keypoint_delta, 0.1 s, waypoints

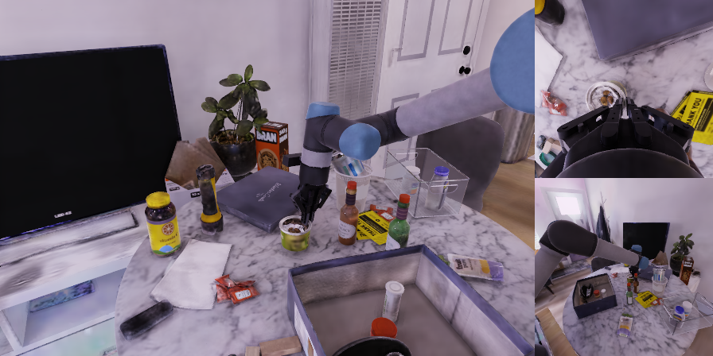R 93 503 772, -12 99 -8, 83 14 55, 7. Camera 582, -1 44 90, 100 3 0

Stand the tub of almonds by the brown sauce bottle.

R500507500504501502497500497
